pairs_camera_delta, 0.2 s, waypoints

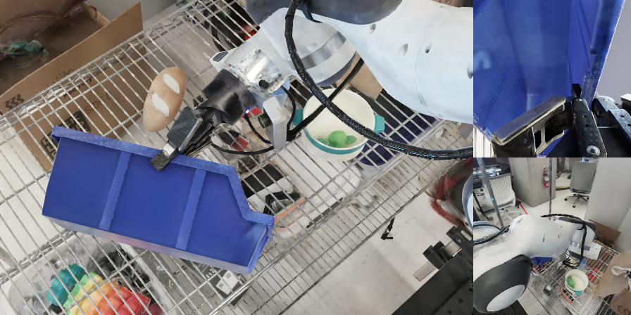R -112 7 811, -70 70 -12, -8 -24 -97, 9. Camera 855, 0 -47 -88

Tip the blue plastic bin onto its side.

position x=-9 y=+2 z=+0 rotation rx=-3.2 ry=-1.9 rz=+0.3 grip=-9
